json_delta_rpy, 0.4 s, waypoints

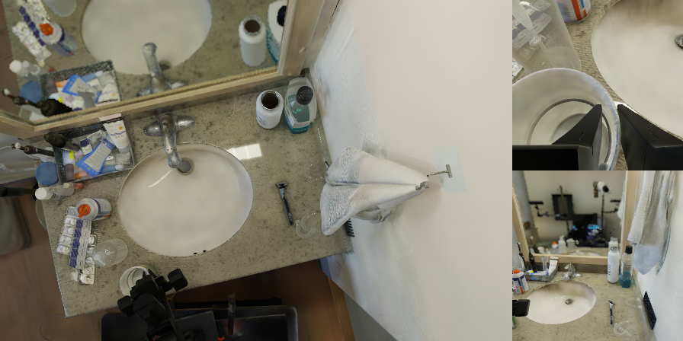R 229 75 100, 67 26 -69, 24 -96 -13, 8. Camera 358 -273 1400, 7 -2 -100, -24 -97 0

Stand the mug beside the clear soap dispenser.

{"arm": {"position": {"x": 0.4, "y": 0.1, "z": 0.2}, "rotation": {"roll": 0.3, "pitch": 0.4, "yaw": -0.3}, "grip": 0.26}}
